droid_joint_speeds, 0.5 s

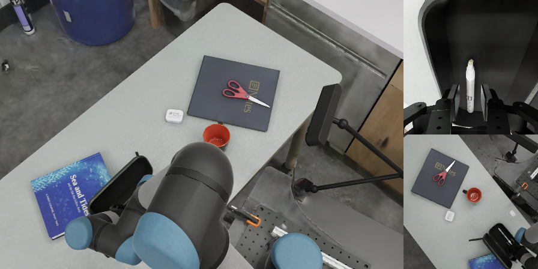R joints -173 -59 123 -143 -124 -71, 446 51 48, -9 -58 -81, 99 -15 -1, 24. Camera 51 342 1304, 26 -43 -86, -85 -52 0

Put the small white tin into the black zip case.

[-0.01, -0.12, -0.01, 0.13, 0.01, 0.00, 0.27]
